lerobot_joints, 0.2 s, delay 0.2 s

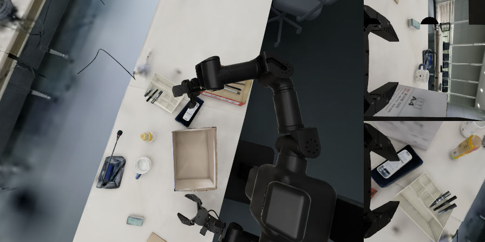R joints -100 -70 91 -96 -78 76 18, 496 -388 138, 22 14 -96, 53 -85 0, 107. L joints 48 12 9 -142 14 16 -4, 370 233 83, 95 -14 -29, -14 -99 2, 108. Camera 455 -139 1056, 2 -12 -99, -97 -25 1
{"right_j1.pos": -100.2, "right_j2.pos": -69.7, "right_j3.pos": 91.5, "right_j4.pos": -95.5, "right_j5.pos": -77.9, "right_j6.pos": 76.2, "right_j7.pos": 17.8, "right_grip.pos": 100, "left_j1.pos": 47.5, "left_j2.pos": 12.3, "left_j3.pos": 8.9, "left_j4.pos": -142.1, "left_j5.pos": 14.1, "left_j6.pos": 15.8, "left_j7.pos": -3.5, "left_grip.pos": 100}

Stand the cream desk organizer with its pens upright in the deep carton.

{"right_j1.pos": -97.3, "right_j2.pos": -55.9, "right_j3.pos": 88.7, "right_j4.pos": -63.6, "right_j5.pos": -125.7, "right_j6.pos": 74.9, "right_j7.pos": -34.9, "right_grip.pos": 100, "left_j1.pos": 47.5, "left_j2.pos": 12.3, "left_j3.pos": 8.9, "left_j4.pos": -142.1, "left_j5.pos": 14.1, "left_j6.pos": 15.8, "left_j7.pos": -3.5, "left_grip.pos": 100}
